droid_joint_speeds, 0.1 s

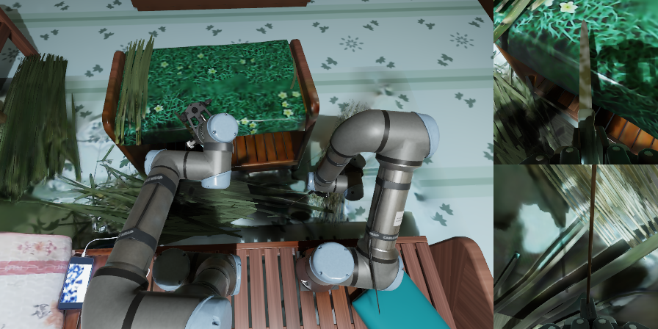R joints -99 -137 -130 -12 115 47, 380 -315 -195, -9 45 -89, -86 -49 -16, 2. L joints -96 -72 -129 -43 114 -39, 430 170 255, 45 35 -82, 62 -78 0, 18. Camera -110 14 1075, 46 -1 -89, -4 -100 -1

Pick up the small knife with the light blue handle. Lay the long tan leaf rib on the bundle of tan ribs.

[-0.13, -0.01, 0.13, -0.20, -0.03, -0.23, 1.00, 0.09, -0.08, 0.03, 0.15, -0.13, 0.27, 1.00]
